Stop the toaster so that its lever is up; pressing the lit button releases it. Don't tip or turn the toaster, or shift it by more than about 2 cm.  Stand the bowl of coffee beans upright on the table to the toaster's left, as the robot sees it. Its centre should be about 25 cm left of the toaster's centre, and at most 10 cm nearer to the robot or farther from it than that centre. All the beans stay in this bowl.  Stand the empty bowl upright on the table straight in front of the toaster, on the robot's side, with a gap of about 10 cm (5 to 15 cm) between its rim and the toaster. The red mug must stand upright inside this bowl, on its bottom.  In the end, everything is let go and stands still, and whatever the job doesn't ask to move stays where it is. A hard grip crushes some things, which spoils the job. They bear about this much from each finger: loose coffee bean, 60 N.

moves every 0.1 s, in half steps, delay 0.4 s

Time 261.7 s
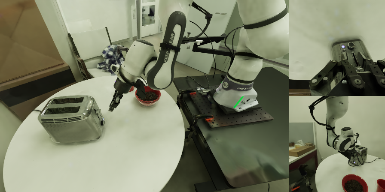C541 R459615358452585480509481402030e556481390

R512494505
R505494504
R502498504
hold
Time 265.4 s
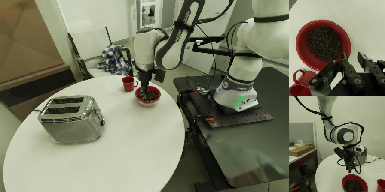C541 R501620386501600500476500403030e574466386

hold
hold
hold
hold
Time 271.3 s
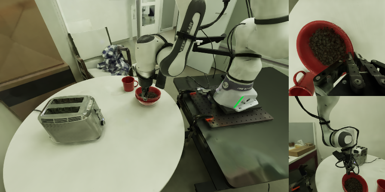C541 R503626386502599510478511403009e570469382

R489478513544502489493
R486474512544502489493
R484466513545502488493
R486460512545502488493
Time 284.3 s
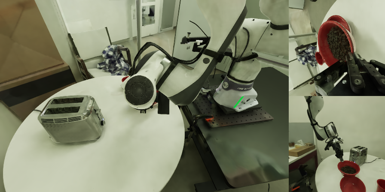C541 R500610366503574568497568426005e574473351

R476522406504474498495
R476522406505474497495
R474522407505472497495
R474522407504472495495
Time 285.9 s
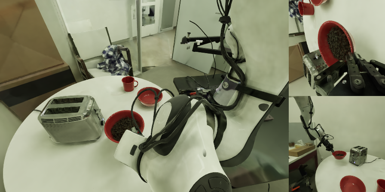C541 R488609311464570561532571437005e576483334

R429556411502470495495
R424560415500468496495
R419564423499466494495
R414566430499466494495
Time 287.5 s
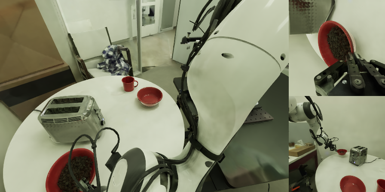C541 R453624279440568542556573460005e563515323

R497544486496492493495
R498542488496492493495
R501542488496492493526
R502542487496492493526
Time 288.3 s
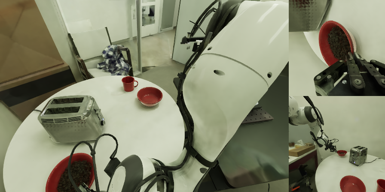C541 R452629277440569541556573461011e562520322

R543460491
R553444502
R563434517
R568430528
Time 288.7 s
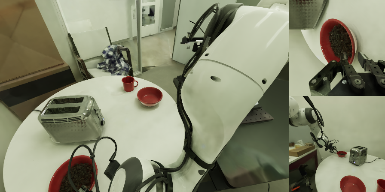C541 R452631275439569539558572462031e562521322

R570432536
R568434539
R558454538
R546472532
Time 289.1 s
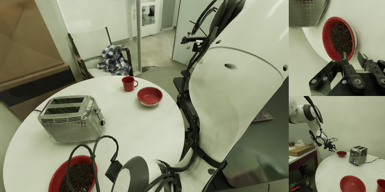C541 R455624273439570538559572462031e564516322

R537488528
R531496525
R528498519
R524498517
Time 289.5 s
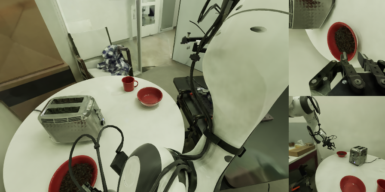C541 R460616274440570538560571463031e567506324

R523496515
R516498514
R511502512
R505504509
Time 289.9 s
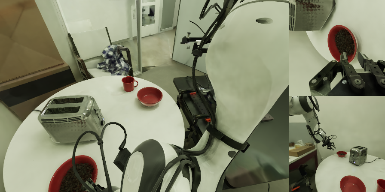C541 R461615276440570538560571462031e568503324

R499504503
R496504497
R495502496
R495502496
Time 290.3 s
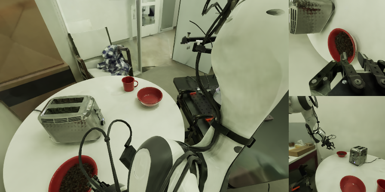C541 R464614277440570539559571462031e569501325

R495502496
R496502497
R496502497
R496502497
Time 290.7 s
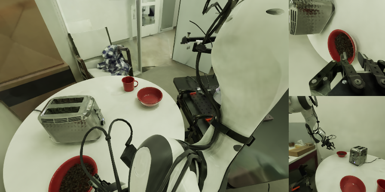C541 R464615278440570539559571462031e569500325

R496502497
R496502497
R493506526499508498500e492498506
R486514604493532495500e479482529
R490526715483568489500e463460564
R513536829474608484500e451434602
R524522767479588486500e464436591
R572516799475604486500e472418611
R579504687479574490500e493432578
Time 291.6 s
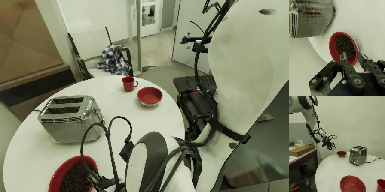C541 R462616284443571542556571456031e568500327

R628508729477600490500e502420598
R669508755476622492500e508412615
R646502699481598494500e511426596
R663496692483600493500e519426603
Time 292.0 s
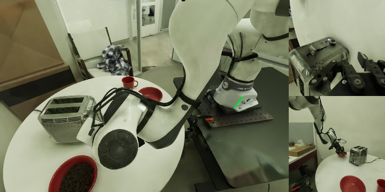C541 R461622330471578555530562428031e560494339

R665492649484594495500e527430592
R647490606487580496500e531442572
R603486555491550496500e527456547
R563484512493528499500
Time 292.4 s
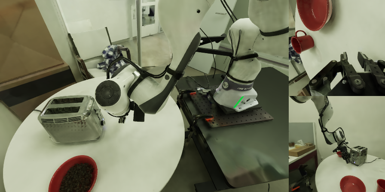C541 R478625366502583555490555417031e558486353

R537486485495514498500
R526490480496508500500
R520492483496506497500
R519492485496506497500
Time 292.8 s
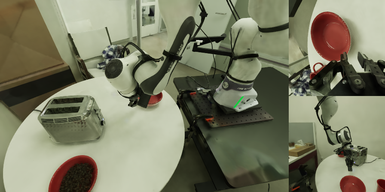C541 R494625385522586547463552423031e560480363

R517492489496504497500
R512492494
R508492498
R505494502
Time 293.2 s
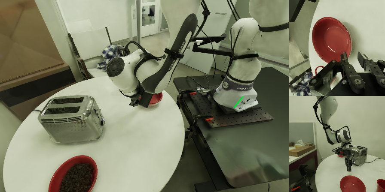C541 R497625384523586545460551424031e561479363

R504498503
hold
hold
hold
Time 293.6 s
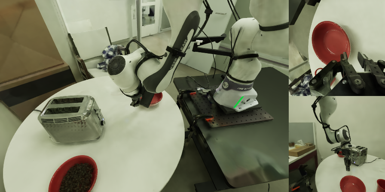C541 R498624382524587544459550423031e562478363

R496502502
R496502502
R496502502
R496502500
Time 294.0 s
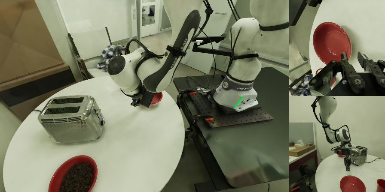C541 R499624383524586544459550424031e562477364

R496502500
R496502500
R500516509
R504530516
R508548523
R510560528
R509568529
R509568529
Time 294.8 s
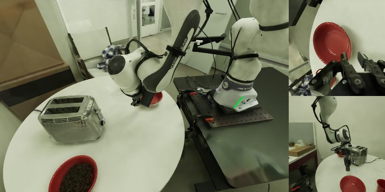C541 R499624383525586544459550424031e562478364

R502550521500496504469
R497532515501496506469
R492518511501496506472
R488510508501496506482
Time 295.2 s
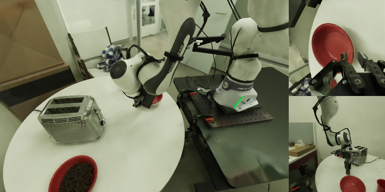C541 R502630386527586544459551424031e559481364

R491508509501496506492
R490508507501496506493
R490508507501496506493
R494508505
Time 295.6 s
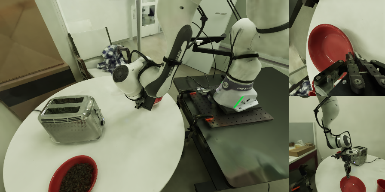C541 R503634388528586543459551424007e557483364

R497506504
R501506502
R503506501
R503482501
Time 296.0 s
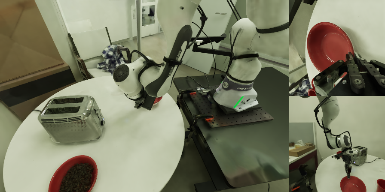C541 R502635388525586544460550424007e557483364

R503460501
R503438501
R504416498
R507422496
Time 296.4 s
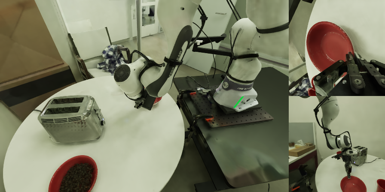C541 R501635389524586544460550424007e557483364

R514434497
R520450499502500495493
R521462501503500492493
R519470501501500493493
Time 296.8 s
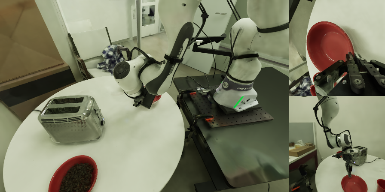C541 R499631389522587544458549423007e558481364

R512480501
R507490501
hold
hold
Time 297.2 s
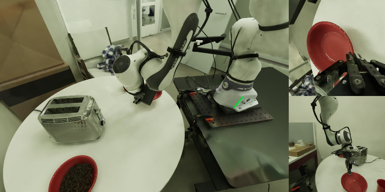C541 R500626389523587544458549424007e562477365

R499506498
R499504498
R497504499
R497504499
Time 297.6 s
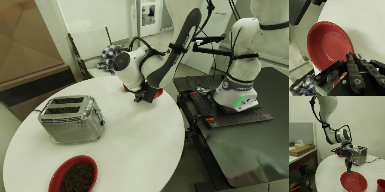C541 R502623389524586544459550424007e563476366

R497504499
R497504499
R497504499
R497504499
R497504499
R497504499
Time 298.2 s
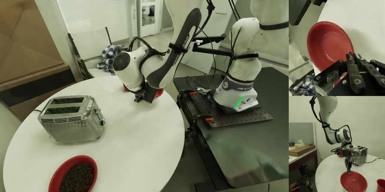C541 R502624389524587544459550424007e563476366

R496504497
R491504473500494500493
R484504452502488499493
R478504428502484499493
R475504416504480498493
R474502412504478498493
R474502412504478500493
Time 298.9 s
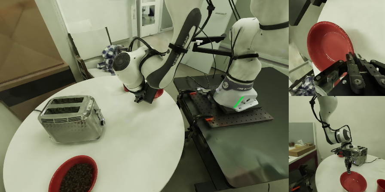C541 R502624387524587543460550423007e563476365

R474502415504478500493
R473502417506478499493
R471500418506476499493
R470502416506476499493
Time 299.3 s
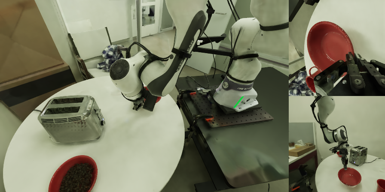C541 R499624374520587544468549419007e563477362

R468502417506476499493
R468502417506476499493
R468510422507474501493
R468518426507474501493
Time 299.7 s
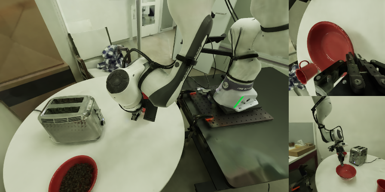C541 R496625360516588546477548416007e563480357

R468534447507480501493
R466546466507486501493
R470548486507492501493
R477544499508494503493
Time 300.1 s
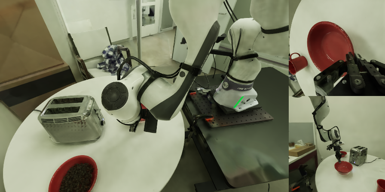C541 R493625346511588547487548413007e562483352

R481534503508496503493
R484522504506496503493
R486512503505496504493
R486506503505496504493
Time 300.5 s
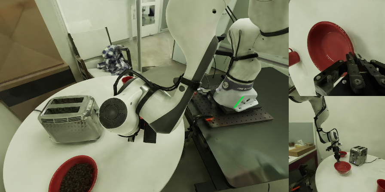C541 R490631340509587548492548413007e559488348

R488506504505496504493
R488506504505496504493
R488506504505496504528
R488506504505496504528
